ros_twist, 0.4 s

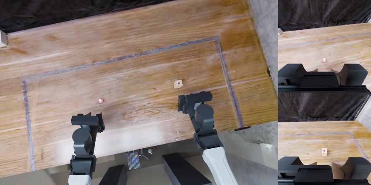R 490 -267 113, 85 -3 -53, -4 -100 -1, 54. L 498 143 112, 83 -18 -53, -22 -98 0, 45. Camera 433 -41 959, 14 -3 -99, -21 -98 0

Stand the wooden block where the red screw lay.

right_twist: {linear: {x: -0.002, y: -0.004, z: -0.001}, angular: {x: 0.00, y: 0.01, z: 0.00}}
right_gripper: {position: 0.054}
left_twist: {linear: {x: 0.000, y: 0.000, z: 0.000}, angular: {x: 0.00, y: 0.00, z: 0.00}}
left_gripper: {position: 0.045}
